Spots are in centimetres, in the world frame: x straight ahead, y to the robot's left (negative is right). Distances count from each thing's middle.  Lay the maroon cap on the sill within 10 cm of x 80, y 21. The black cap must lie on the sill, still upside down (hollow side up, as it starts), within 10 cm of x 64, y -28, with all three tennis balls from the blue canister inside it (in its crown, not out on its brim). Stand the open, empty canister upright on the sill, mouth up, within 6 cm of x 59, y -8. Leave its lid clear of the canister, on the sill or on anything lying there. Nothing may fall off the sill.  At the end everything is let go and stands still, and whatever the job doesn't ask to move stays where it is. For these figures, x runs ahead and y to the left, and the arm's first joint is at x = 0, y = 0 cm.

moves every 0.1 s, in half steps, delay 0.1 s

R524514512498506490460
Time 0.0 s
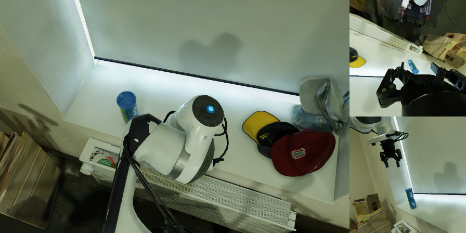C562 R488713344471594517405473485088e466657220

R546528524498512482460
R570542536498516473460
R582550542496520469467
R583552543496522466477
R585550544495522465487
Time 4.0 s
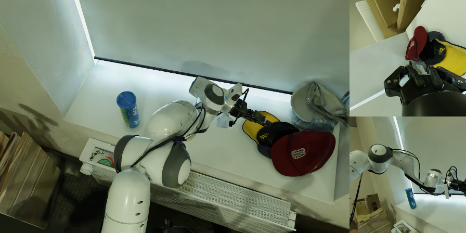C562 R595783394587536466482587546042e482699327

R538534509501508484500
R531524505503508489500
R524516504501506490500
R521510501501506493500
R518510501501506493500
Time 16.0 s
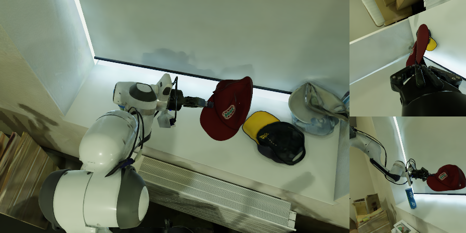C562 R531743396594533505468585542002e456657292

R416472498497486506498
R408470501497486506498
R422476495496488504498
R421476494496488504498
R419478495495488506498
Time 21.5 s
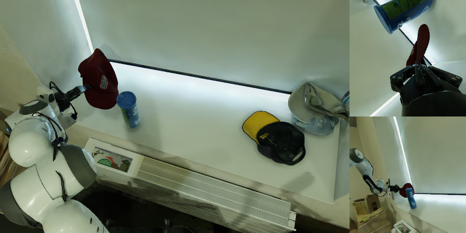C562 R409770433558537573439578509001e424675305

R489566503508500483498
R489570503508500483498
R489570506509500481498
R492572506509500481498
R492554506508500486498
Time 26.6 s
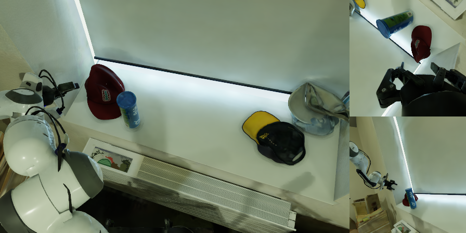C562 R398757422545568558418558495088e433664296

R589466455466498536500
R575480455474496528500
R572490456475496526500
R574498454477496525500
R578500455475496526500
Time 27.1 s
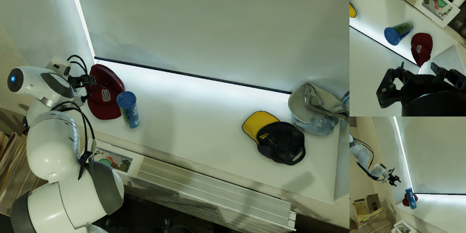C562 R414751421529584546408538489088e445657290

R587500458475496526500
R591502459478496526500
R589504461478496526500
R561504461484496517500
R557504463485496519500
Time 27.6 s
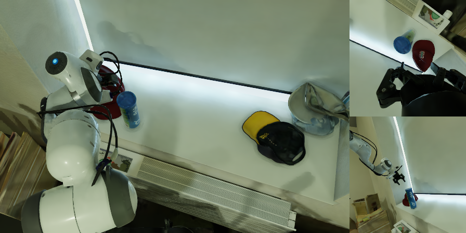C562 R432751419515593534403521486088e451655287

R551504463484496520500
R556504464484496520500
R556504464484496517500
R537502464485496513500
R522508463485496510500
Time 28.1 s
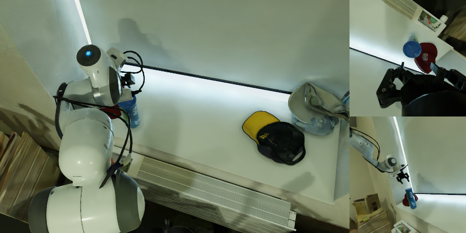C562 R445752418504596528401508486088e455654286

R510510463486494509500
R508512466488494510500
R509514467488494510500
R509516467487496507500
R508518469487496507500
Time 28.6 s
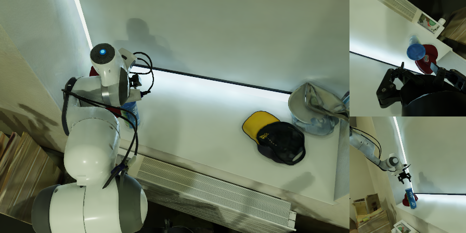C562 R449753417500597526401504485088e456654286

R503518470487496507500
R503520473487496507500
R499516475489496506500
R495514476490494505500
R489512476492494506500
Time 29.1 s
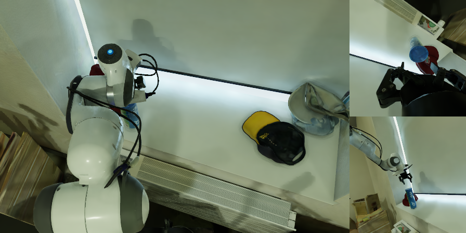C562 R452754416499597524401503486088e457655287

R488510478492494506500
R488510478492496506500
R489510476490496505500
R491508480493496504500
R494504486
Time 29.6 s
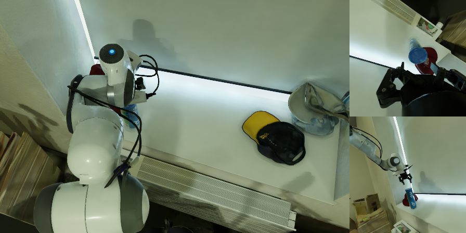C562 R451755415497598522401500484088e457655287

R497500492
R497498494
R497498497
R497496497
R500496497
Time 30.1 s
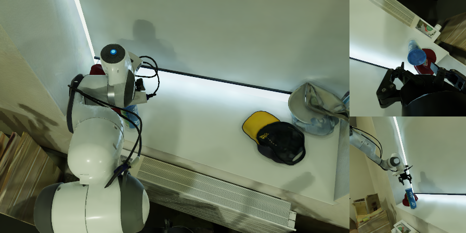C562 R451756414496598520401499483088e457655287

R500496497
R500496497
R500496497
hold
hold
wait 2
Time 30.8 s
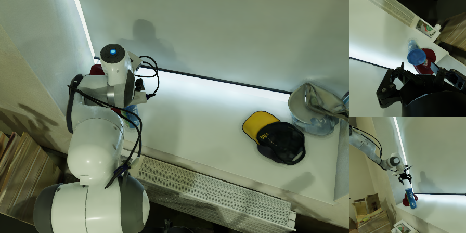C562 R450755413496598520401499483088e457654286

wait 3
R493524504
R485548508
R485566513
R488576524
R494574533
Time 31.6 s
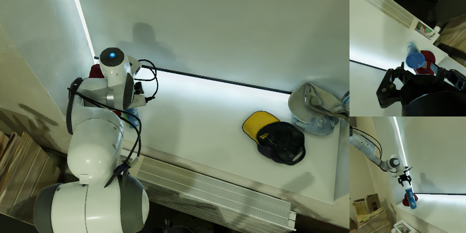C562 R449760411495598518402499482088e456655287

R495568534
R495562534
R495556534
R495542531
R495528528
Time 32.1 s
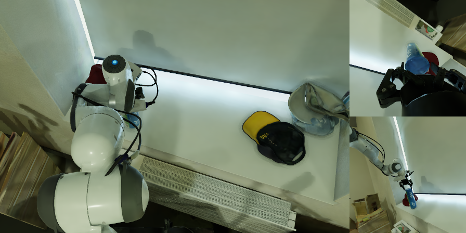C562 R449771413495598518401499483088e456657293

R495516526506500497460
R495508526507500498460
R495508526507500498460
R498510520504500498460
R499512516501502499460
